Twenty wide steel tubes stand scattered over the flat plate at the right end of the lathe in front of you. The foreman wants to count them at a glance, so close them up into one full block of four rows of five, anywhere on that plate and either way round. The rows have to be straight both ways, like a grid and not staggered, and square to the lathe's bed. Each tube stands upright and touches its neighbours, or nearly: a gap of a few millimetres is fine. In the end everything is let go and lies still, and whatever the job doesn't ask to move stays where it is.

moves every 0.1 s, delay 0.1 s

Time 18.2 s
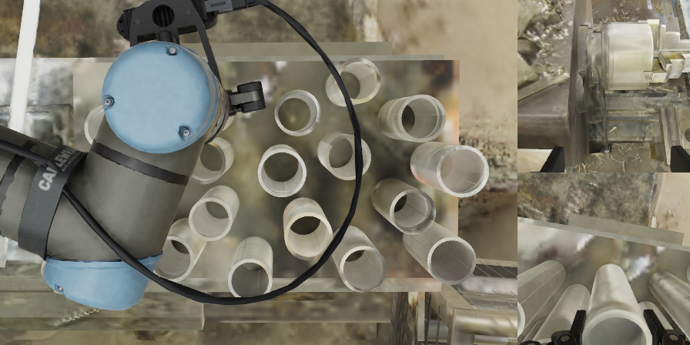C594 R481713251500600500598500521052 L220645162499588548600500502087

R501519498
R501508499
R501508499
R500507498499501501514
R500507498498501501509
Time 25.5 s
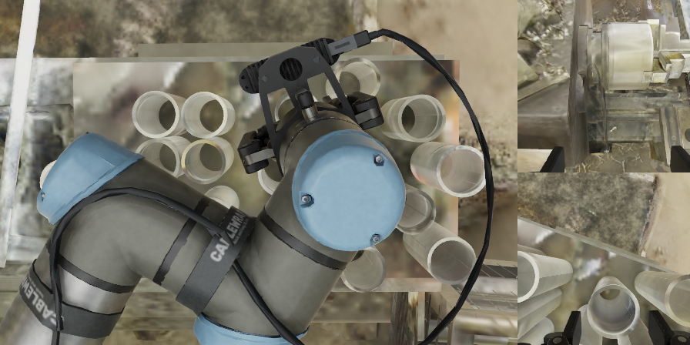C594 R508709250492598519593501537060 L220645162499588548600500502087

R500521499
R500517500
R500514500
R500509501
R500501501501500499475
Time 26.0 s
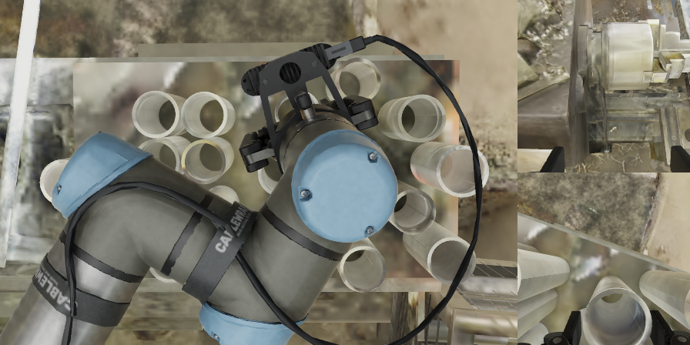C594 R508718250491598519593501537060 L220645162499588548600500502087

R500497500501500499475
R500486500500500499475
R501474501500500500485
R494470502501494500485
R487476501501487500485
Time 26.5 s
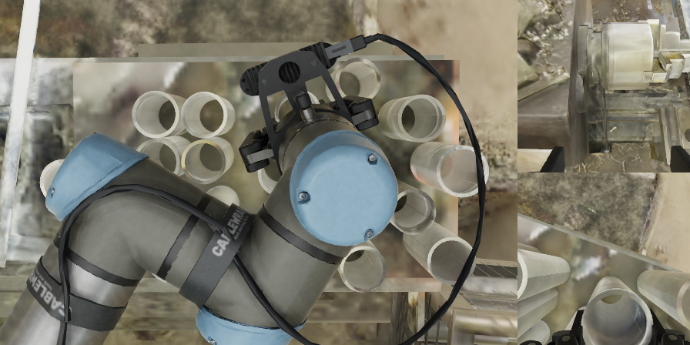C594 R508715250492598519593500537051 L220645162499588548600500502087

R476486500500475500490
R470489501501468499490
R474494502501472500490
R482494501501481500490
R493494502500492500490
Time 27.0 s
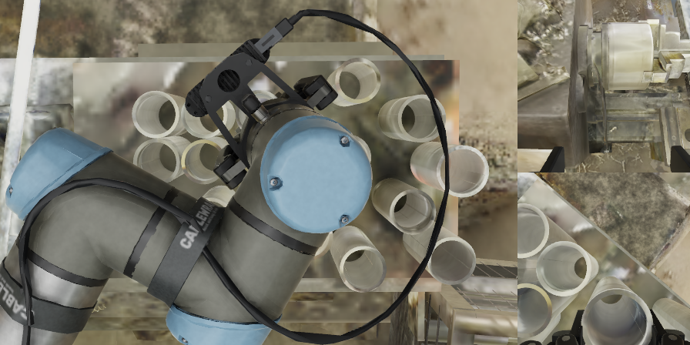C594 R498710250485598515572501569051 L220645162499588548600500502087

R496498501500497499490
R500496501
R500498500
R500495501
R500495501
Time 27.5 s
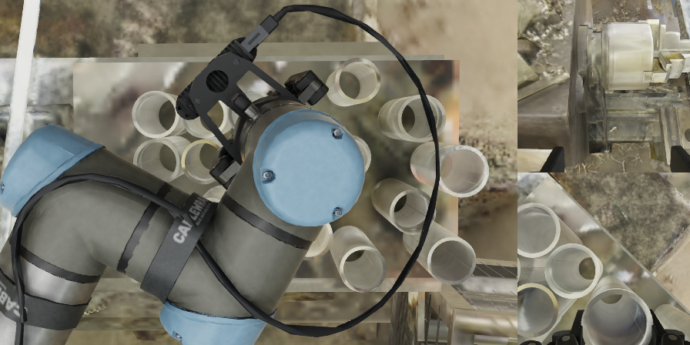C594 R496710250485598513569501573051 L220645162499588548600500502087

R500496501
R500497501
hold
hold
hold
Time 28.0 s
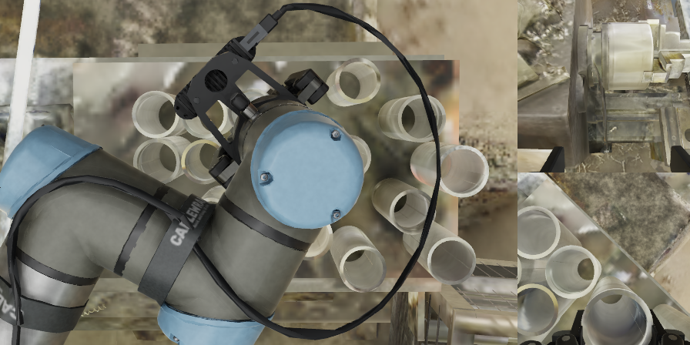C594 R496709250485598514569500572051 L220645162499588548600500502087

hold
R499516499
R498530499
R498530499
R499518500
R500508501
R500506500
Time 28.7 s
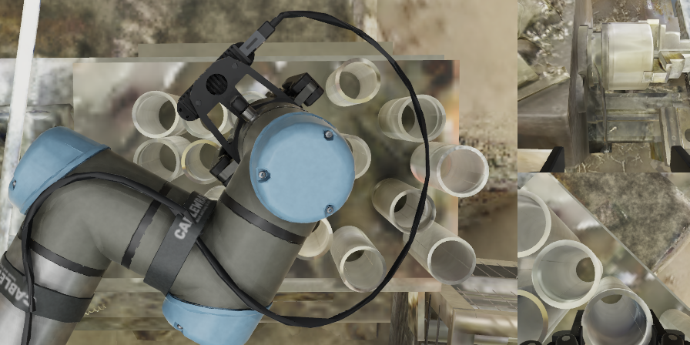C594 R496718249485598514569500572051 L220645162499588548600500502087

R500503501500500500514
R500503500500500500511
R500482500500500500511
R500463500500500501506
R505465491498496498500
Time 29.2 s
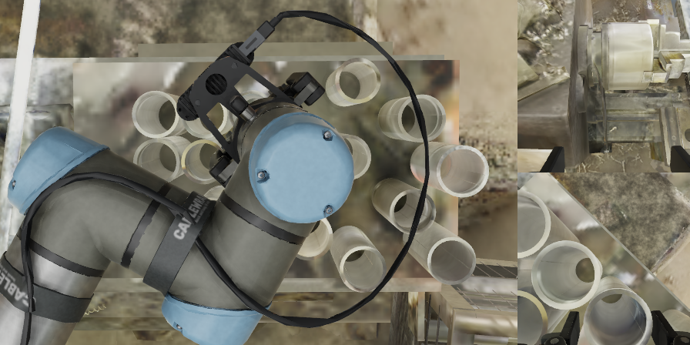C594 R496718250485598514569500572063 L220645162499588548600500502087

R509483482495492496500
R518502466491485491500
R523501459490481488500
R520504464492483489500
R514504475495489492500
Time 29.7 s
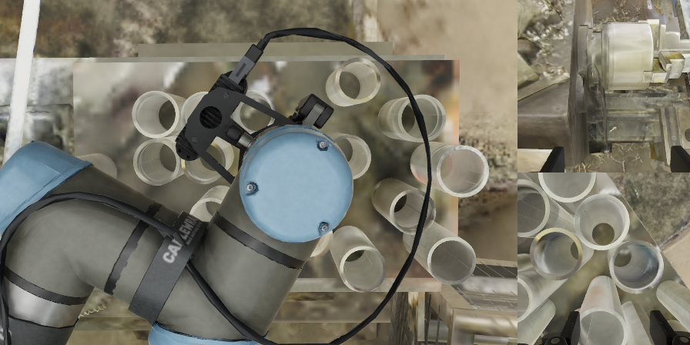C594 R502708238495600503554500584062 L220645162499588548600500502087

R506503489498495497500
R503502495
hold
R500504499
R500504499
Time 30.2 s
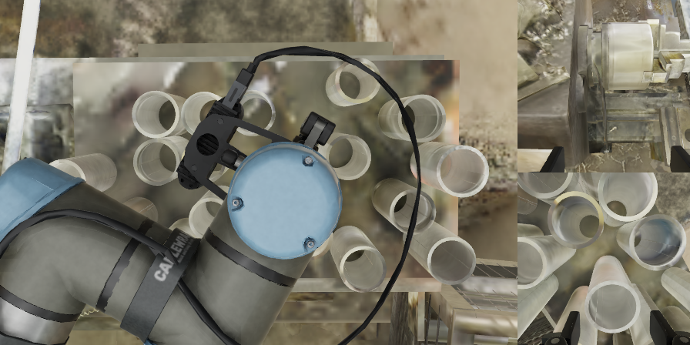C594 R505708234500600500548500588062 L220645162499588548600500502087

R500504499
R500503500
R500502500
hold
hold
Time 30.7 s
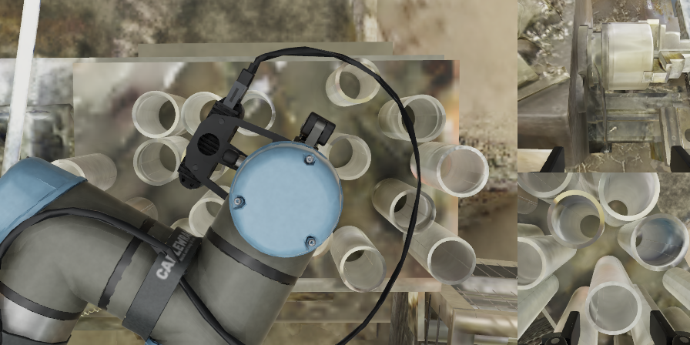C594 R505709234500600500548500588062 L220645162499588548600500502087

hold
hold
R500508499
R500515499
R500521500
R500519501
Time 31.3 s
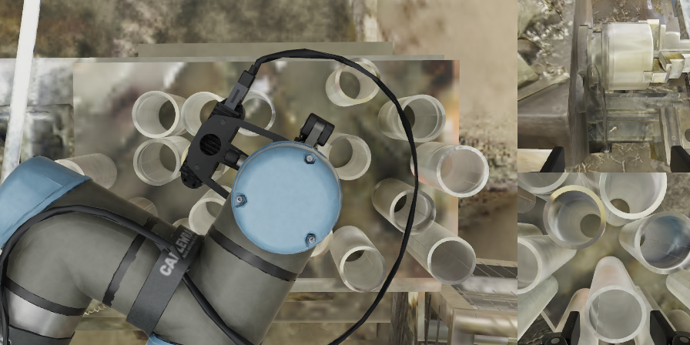C594 R505712234500600499548501588062 L220645162499588548600500502087

R500516500
R500512500
R500505500500500500476
R500502500500500500476
R500489500500500500476
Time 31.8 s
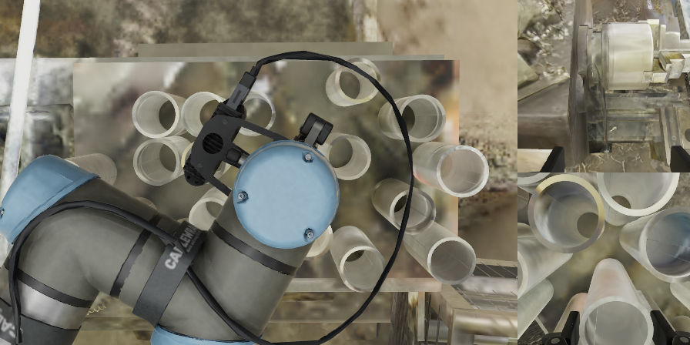C594 R505718234500600500548500588058 L220645162499588548600500502087

R500478500500500500485
R496473502501504500485
R491476503501509500485
R483484505501516499490
R479491507500519499490
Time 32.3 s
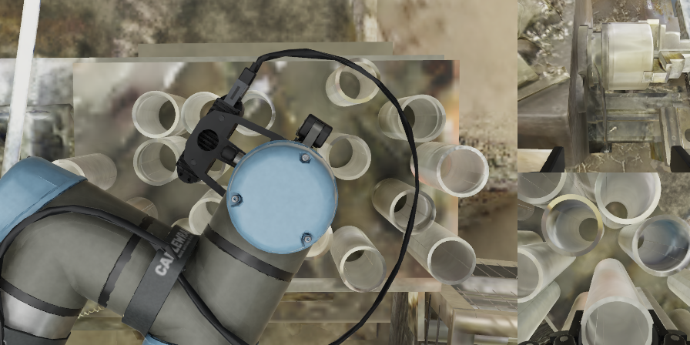C594 R503711234499600499554501584053 L220645162499588548600500502087

R482495506501516499490
R488495505501511500490
R494496502501505500490
R497496502
R500496501
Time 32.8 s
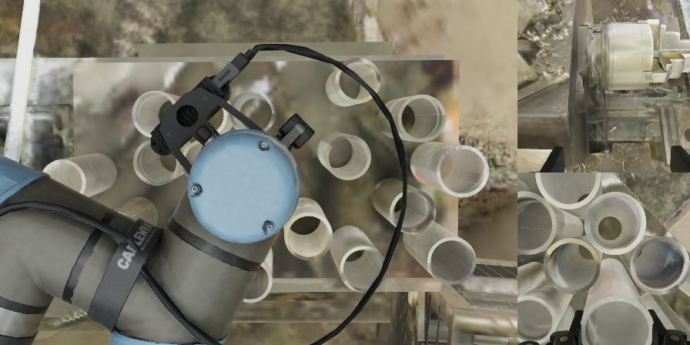C594 R496710236499600499569501572053 L220645162499588548600500502087

R500495501
R500495501
R500496501
R500497501
R500498500
hold
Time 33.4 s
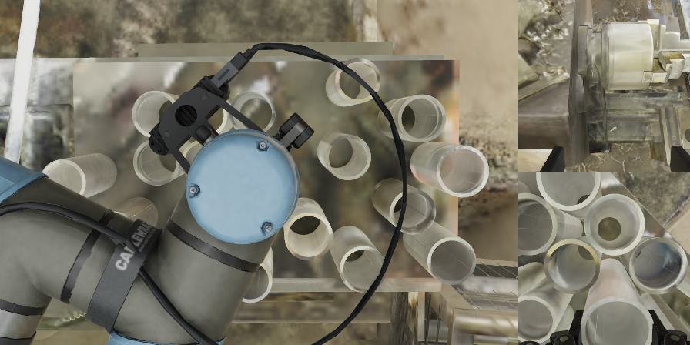C594 R496710236500600500569500572053 L220645162499588548600500502087

hold
hold
hold
R499513501
R498526502
R498528501
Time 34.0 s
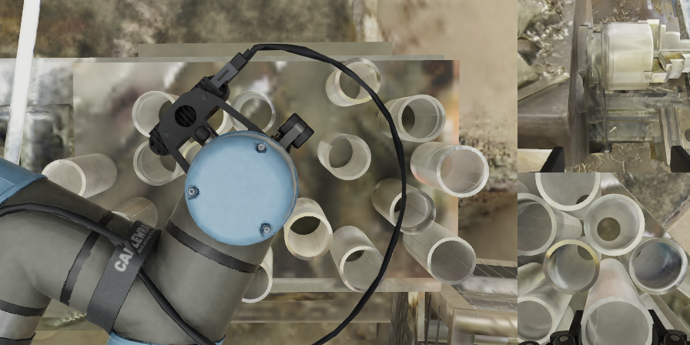C594 R496711236500600500569500572053 L220645162499588548600500502087

R499521501
R500512500
R500510500
R499506499499500500514
R499504499499500500509
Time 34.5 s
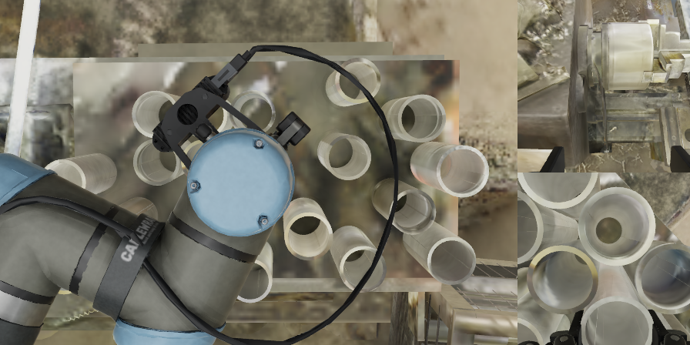C594 R496718236500600500569500572053 L220645162499588548600500502087

R499485499499500500509
R500468499
R493469492500509500500
R486484485500519500500
R474497472500535500500
